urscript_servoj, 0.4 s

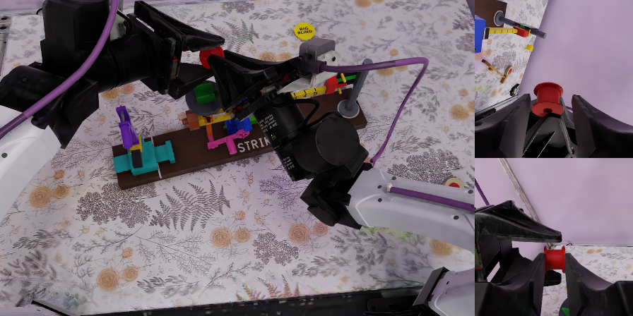R joints 49 87 45 65 20 19, 336 14 318, 82 44 36, 56 -71 -42, 22. L joints -25 84 80 -24 24 -84, 348 35 313, 56 -71 -43, 36 -26 90, 42. Camera -47 19 813, 42 -2 -91, -7 -100 -1
servoj([0.8566, 1.5232, 0.7805, 1.1327, 0.3435, 0.3304]) # right
rq_move(191) # right
servoj([-0.4392, 1.4717, 1.3889, -0.4226, 0.4243, -1.4626]) # left
rq_move(130) # left

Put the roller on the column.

servoj([0.8550, 1.5258, 0.7828, 1.1386, 0.3394, 0.3315]) # right
rq_move(255) # right
servoj([-0.4034, 1.3783, 1.3694, -0.5035, 0.4597, -1.4446]) # left
rq_move(127) # left
